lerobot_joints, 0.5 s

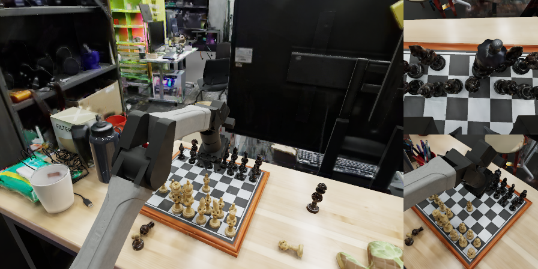R joints -5 139 125 -47 -3 -3, 551 -38 65, 49 2 -87, -1 -100 -2, 30. Camera -73 -256 566, 81 33 -49, 39 -92 3
{"j1.pos": -4.7, "j2.pos": 138.8, "j3.pos": 125.4, "j4.pos": -47.2, "j5.pos": -3.0, "j6.pos": -3.1, "grip.pos": 41}

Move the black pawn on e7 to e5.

{"j1.pos": -4.7, "j2.pos": 139.5, "j3.pos": 125.6, "j4.pos": -35.6, "j5.pos": -6.2, "j6.pos": -6.7, "grip.pos": 35}
